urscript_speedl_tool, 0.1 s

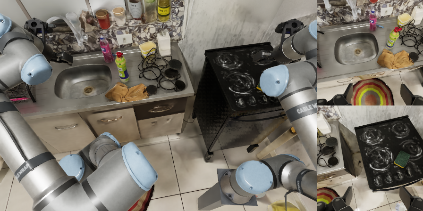R 435 568 569, 3 87 48, 100 2 -10, 87. L -410 548 561, 0 88 47, 100 1 -2, 88. Camera 1159, -1 84 54, 100 2 0

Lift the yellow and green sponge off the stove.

speedl(in_tool([0.093, 0.087, 0.316, -0.26, 0.06, 0.39]), a=5) # right
rq_move(1) # right
speedl(in_tool([0.000, 0.000, 0.000, 0.00, 0.00, 0.00]), a=5) # left
rq_move(0) # left
